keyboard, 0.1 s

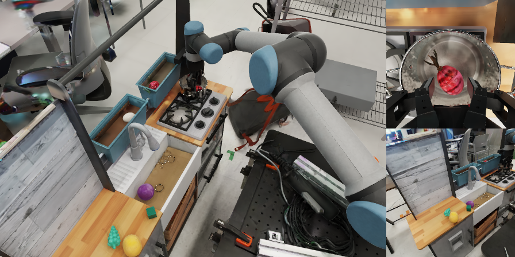R 15 894 1005, 4 100 -2, 44 0 90, 51. Camera 975, 0 77 64, 100 0 0

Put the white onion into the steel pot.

> r2 z4
